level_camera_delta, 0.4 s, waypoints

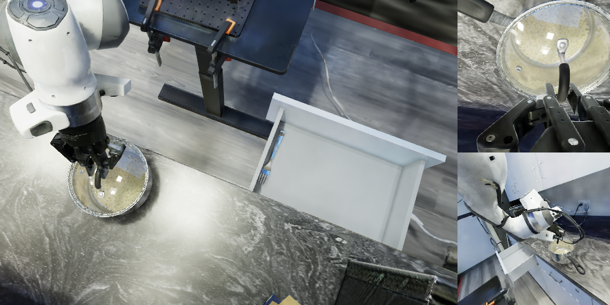R -265 671 131, -8 90 -42, 98 1 -18, 23. Camera 823, 0 97 24, 100 0 0

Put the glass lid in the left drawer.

R502504497500500499499
